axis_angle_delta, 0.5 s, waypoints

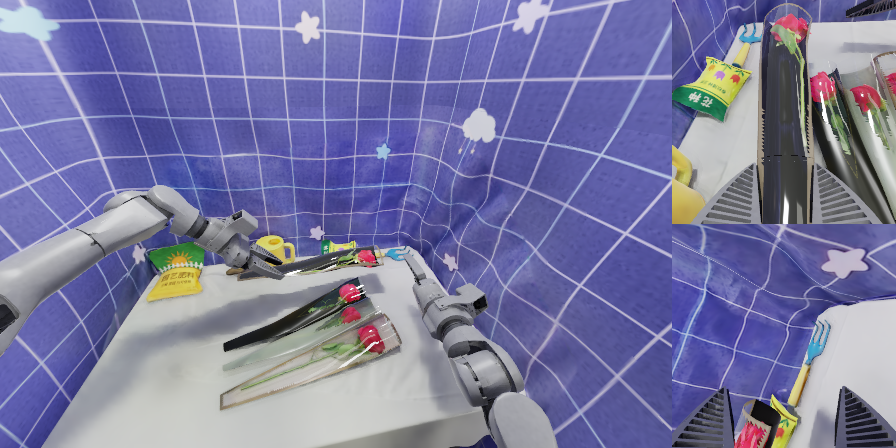R 582 -196 141, 97 4 -24, -21 -37 -91, 96. L 607 196 133, 25 -63 -74, -96 -28 -8, 48. Base. Camera 43 26 619, 86 0 -51, 0 -100 0

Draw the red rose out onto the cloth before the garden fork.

right position: 0.0 0.0 0.0; rotation: -0.48 0.80 0.36 0.1
left position: 1.7 -2.0 1.1; rotation: 0.62 -0.27 -0.74 3.1; gripper: 0.4
